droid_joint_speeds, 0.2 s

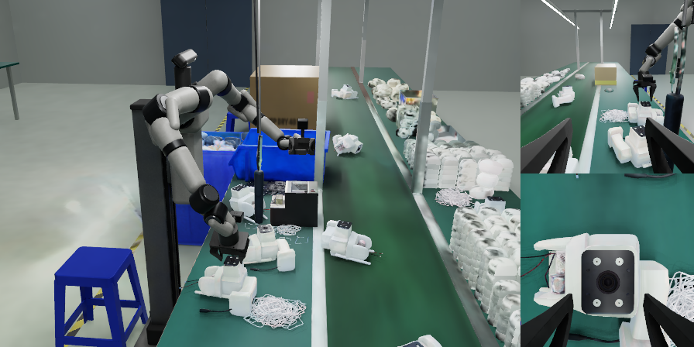R joints -33 98 -65 -84 13 -36 -49, 226 -474 129, 0 38 -93, 100 -9 -3, 58. L joints -32 60 -56 -95 72 -36 -71, 415 87 307, -1 -98 21, -100 1 0, 58. Camera 440 -1755 870, -9 93 -34, 99 10 0

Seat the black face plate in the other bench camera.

[-0.12, 0.17, -0.02, -0.16, 0.09, 0.00, -0.13, 0.35, 0.00, 0.00, 0.00, 0.00, 0.00, 0.00, 0.00, 0.34]
